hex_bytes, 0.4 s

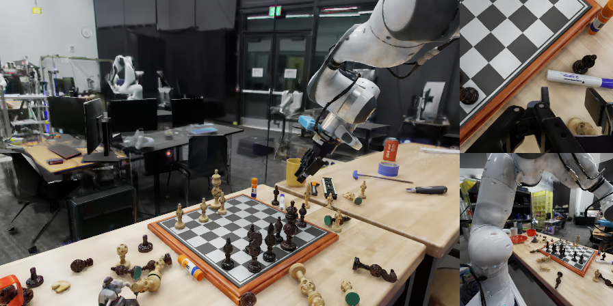R 233 289 873, -51 86 6, 6 -3 100, 39. Camera 412, 1 24 97, 100 -3 0

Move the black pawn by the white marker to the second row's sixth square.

86C8FD8D38088017FE857
